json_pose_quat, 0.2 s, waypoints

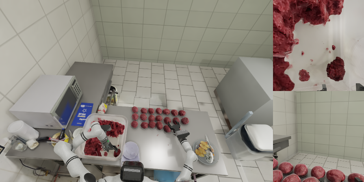R 524 -326 137, 93 25 -28, 26 -96 3, 66. L 252 182 114, -13 -21 -97, -2 -98 21, 66. Camera -41 -12 1200, 65 3 -76, 7 -100 2
{"right": {"position": [0.524, -0.326, 0.137], "rotation": [0.070, -0.792, -0.115, -0.596], "gripper": 0.066}, "left": {"position": [0.252, 0.182, 0.114], "rotation": [0.106, 0.992, -0.017, -0.065], "gripper": 0.066}}

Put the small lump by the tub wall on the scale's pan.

{"left": {"position": [0.252, 0.177, 0.111], "rotation": [0.107, 0.991, -0.015, -0.077]}}
